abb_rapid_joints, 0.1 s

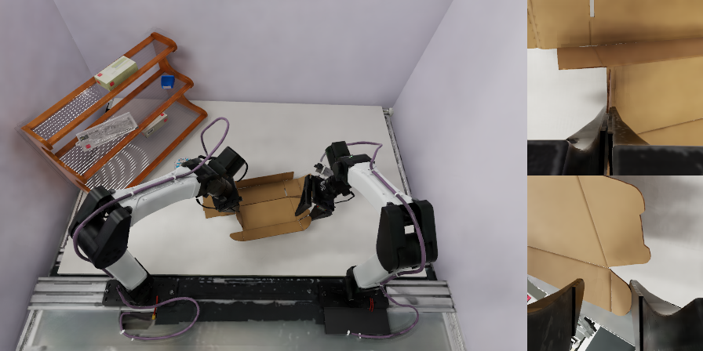R joints 11 89 58 -55 -31 20, 217 -162 94, -3 52 -85, -13 -85 -51, 44. L joints -43 92 66 -42 0 -60, 233 44 91, 26 -25 -93, 26 -91 32, 1. Camera -184 1 969, 52 -4 -85, 0 -100 5
T_ROB_R: MoveAbsJ [11.4,88.7,58.3,-54.8,-30.9,19.5], vmax, fine, tool0;
T_ROB_R: g_MoveTo 43.9;
T_ROB_L: MoveAbsJ [-42.5,92.5,65.5,-42.0,-0.3,-60.3], vmax, fine, tool0;
T_ROB_L: g_MoveTo 1.3;

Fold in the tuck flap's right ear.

T_ROB_R: MoveAbsJ [18.4,89.7,64.3,-60.8,-23.2,21.5], vmax, fine, tool0;
T_ROB_L: g_MoveTo 0.0;
